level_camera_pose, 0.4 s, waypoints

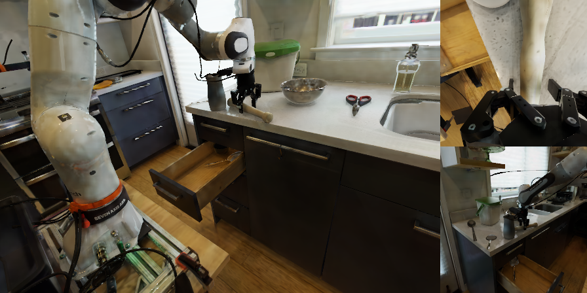R 75 351 897, 0 100 0, 87 0 50, 65. Camera 369, -7 50 86, 99 13 0
R519588474500600500587500550065

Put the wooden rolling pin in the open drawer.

R518587474500600500586500550064
